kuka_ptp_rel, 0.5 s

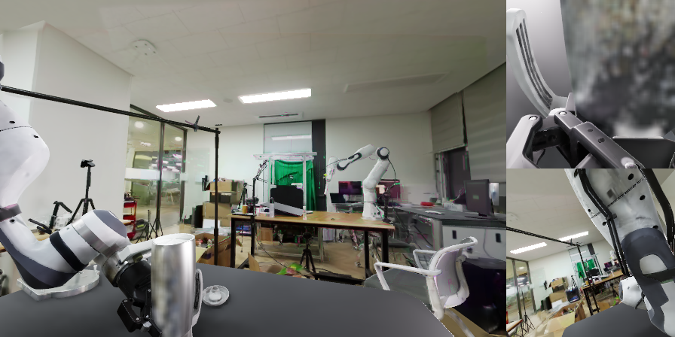R joints 73 65 -42 -119 -9 134 -46, 459 18 63, 2 -87 -49, -100 -2 0, 81. Camera 95 -324 366, 91 40 9, 40 -92 1

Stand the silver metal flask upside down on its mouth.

PTP_REL {A1 -0.33, A2 0.28, A3 0.38, A4 0.41, A5 -0.09, A6 -0.21, A7 0.34}
GRIP(42.0)
